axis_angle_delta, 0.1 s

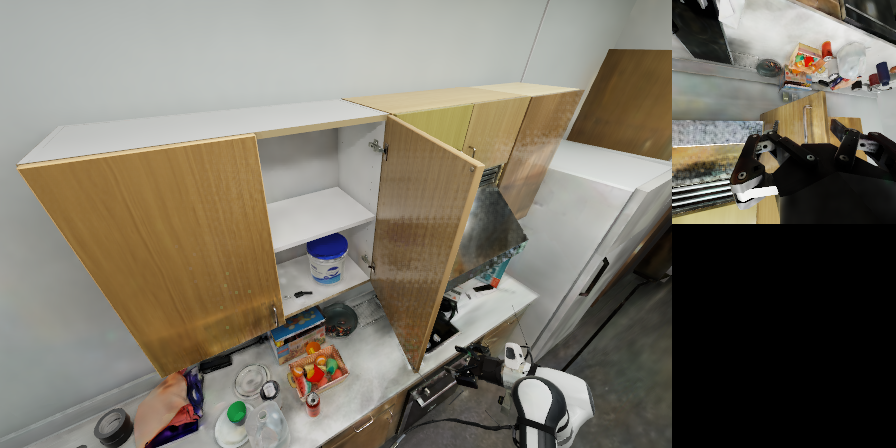R 460 -433 583, 65 57 -50, -66 75 0, 88. Camera 19 14 1455, 82 -12 -56, -14 -99 0

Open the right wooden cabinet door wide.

position: -0.2 0.2 -0.1; rotation: 0.01 0.81 0.59 0.8
